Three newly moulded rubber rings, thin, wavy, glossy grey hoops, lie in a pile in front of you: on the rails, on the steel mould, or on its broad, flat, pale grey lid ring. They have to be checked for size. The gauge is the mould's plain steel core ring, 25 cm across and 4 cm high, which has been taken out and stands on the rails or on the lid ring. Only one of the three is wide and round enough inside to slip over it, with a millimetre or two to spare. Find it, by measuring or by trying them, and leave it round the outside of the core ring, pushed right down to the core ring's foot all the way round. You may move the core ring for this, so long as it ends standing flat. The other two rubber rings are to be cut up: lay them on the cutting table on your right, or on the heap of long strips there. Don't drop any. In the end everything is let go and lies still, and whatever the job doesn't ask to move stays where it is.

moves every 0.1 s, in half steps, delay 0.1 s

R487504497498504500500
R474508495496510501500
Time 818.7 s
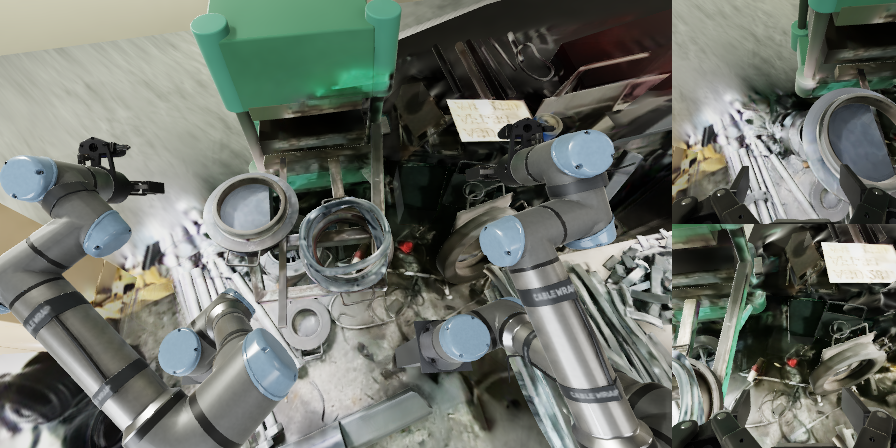C563 R595665368497587549600501504087 L371667360496587549600501506087

R440518486490524502491
R408528478486536503491
R365540469481552506482
R333548461475564507482
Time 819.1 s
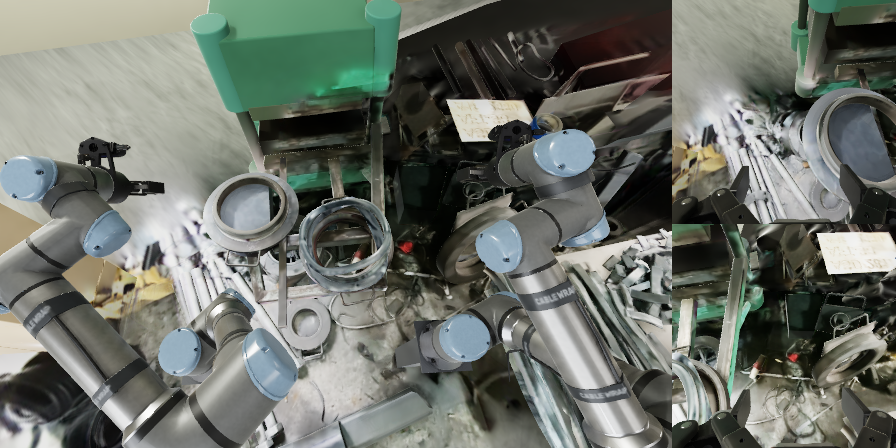C563 R587668367501589545600502493080 L371667360496587549600501506087

R311556453473572508479
R297560448471578506481
R294560432469580508482
R293558418469584510484
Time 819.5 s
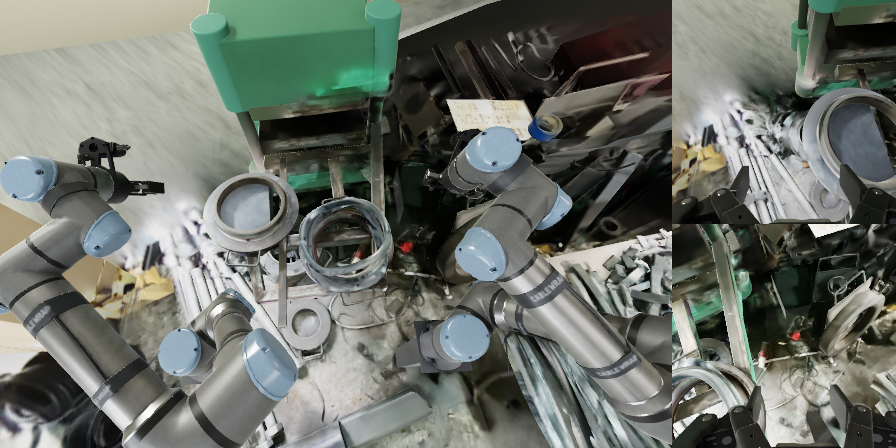C563 R564675361509594532593503463061 L371667360496587549600501506087

R299554394471586516492
R306550379471588520494
R314544361474588522500
R320540351475588526500
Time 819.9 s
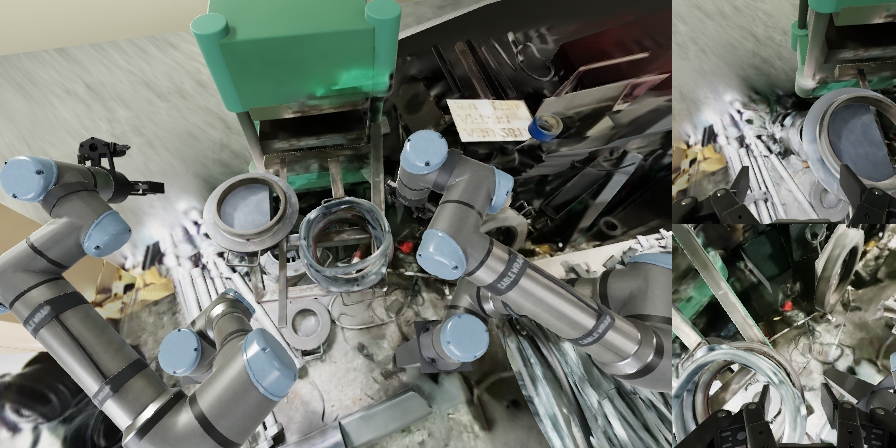C563 R542681351511598518576503436053 L371667360496587549600501506087

R338536356476582523500
R351532363478576523500
R383526389483560518500
R411520414486546513500
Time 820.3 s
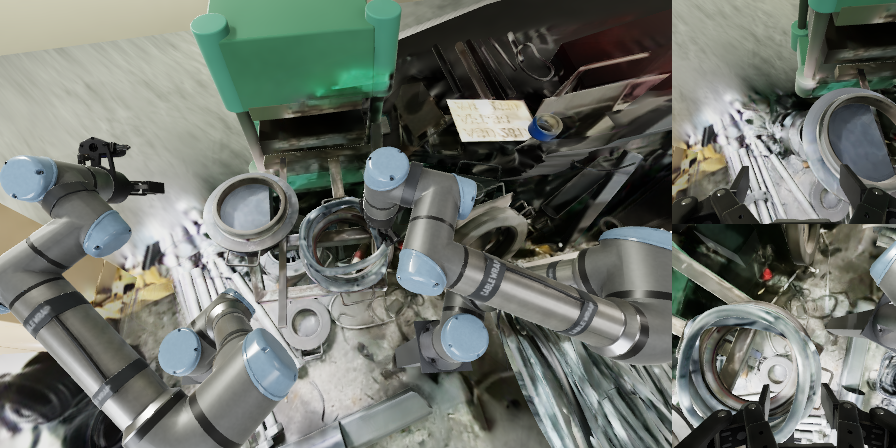C563 R520686332504600504546502411053 L371667360496587549600501506087

R444514444491530508500
R466508466495516505500
R482504481496508503500
R490502492
